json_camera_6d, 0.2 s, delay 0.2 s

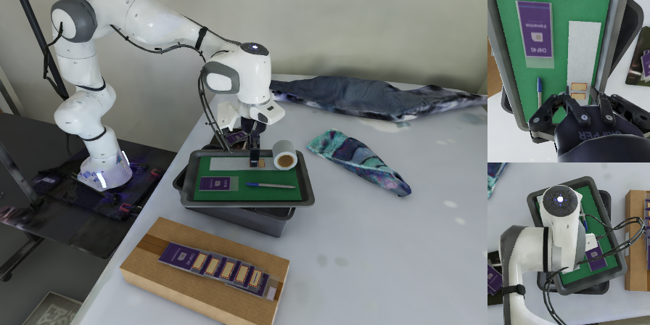R 31 -13 905, 0 77 64, -3 -64 77, 53. Camera 714, 0 -77 -64
{"arm": {"position": [0.031, -0.013, 0.905], "rotation": [-0.999, 0.023, -0.025, -0.034, -0.640, 0.768], "gripper": 0.053}}

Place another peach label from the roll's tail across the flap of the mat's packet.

{"arm": {"position": [0.028, -0.014, 0.904], "rotation": [-1.000, 0.000, -0.010, -0.008, -0.640, 0.768], "gripper": 0.052}}
